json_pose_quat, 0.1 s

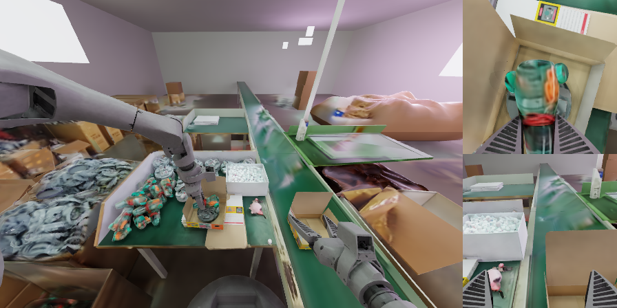R 335 -254 187, 92 1 -40, -1 -100 -4, 119. L 460 164 106, 6 -11 -99, -98 -21 -4, 37. Base. Camera 48 25 653, 84 0 -54, 0 -100 0
{"right": {"position": [0.335, -0.254, 0.187], "rotation": [0.014, -0.837, 0.014, -0.547], "gripper": 0.119}, "left": {"position": [0.460, 0.164, 0.106], "rotation": [0.023, 0.776, -0.627, 0.057], "gripper": 0.037}, "base": [0.000, 0.000, 0.000]}

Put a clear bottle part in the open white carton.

{"left": {"position": [0.461, 0.164, 0.096], "gripper": 0.032}}
